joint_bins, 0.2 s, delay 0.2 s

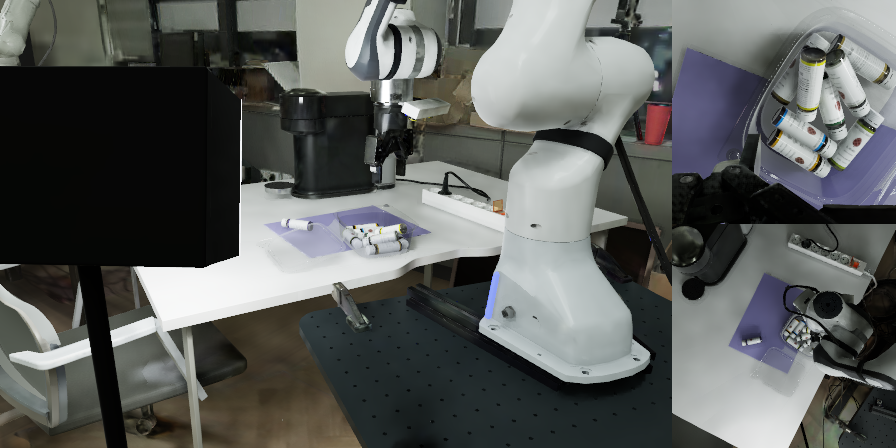R joints 6 7 -6 -139 3 146 -33, 491 -1 151, 0 0 -100, -51 86 0, 88. Camera -562 512 444, 89 -33 -32, -35 -94 0

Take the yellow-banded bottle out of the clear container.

128 129 128 128 128 129 128 243
